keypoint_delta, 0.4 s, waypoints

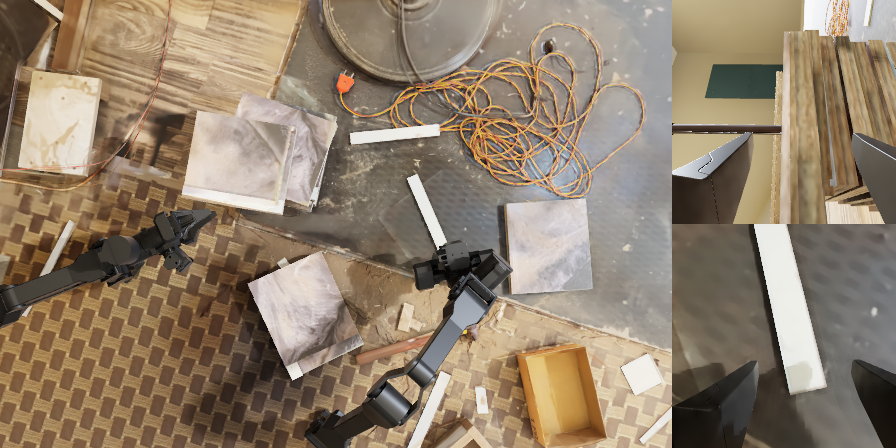R 263 1495 11, -9 87 49, 98 -1 20, 56. L -264 1334 95, 90 -1 43, 1 100 0, 59. Camera 1537, 0 100 6, 100 0 0

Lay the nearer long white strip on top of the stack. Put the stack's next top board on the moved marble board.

R506528513487503482492504499 L486499522478496538478505539
